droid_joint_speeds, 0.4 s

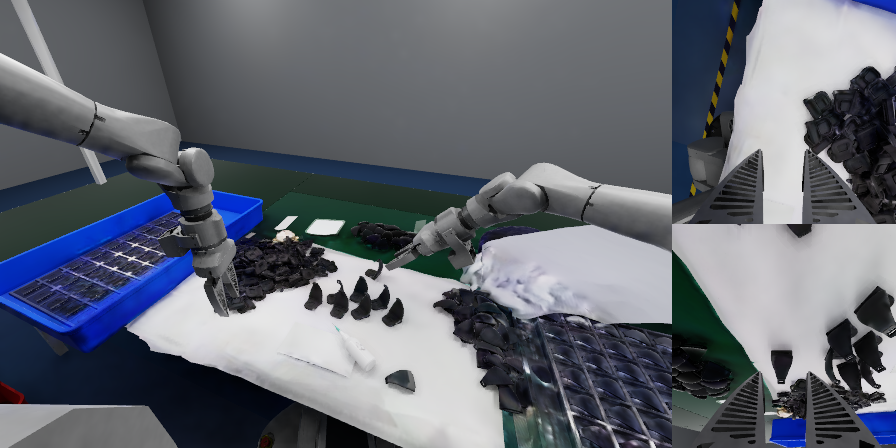R joints -19 -58 -74 -89 -128 39 -34, 393 -148 94, 36 54 -76, -83 56 1, 55. L joints -43 46 153 -103 135 -22 48, 235 284 89, 0 -6 -100, 100 -7 0, 53. Base. Camera -236 26 585, 86 0 -51, 0 -100 0

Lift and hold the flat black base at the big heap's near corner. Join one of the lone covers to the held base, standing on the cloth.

[0.02, -0.05, 0.01, -0.05, 0.01, 0.03, -0.01, 0.52, 0.00, 0.00, 0.00, 0.00, 0.00, 0.00, 0.00, 0.55, 0.000, 0.000, 0.000]
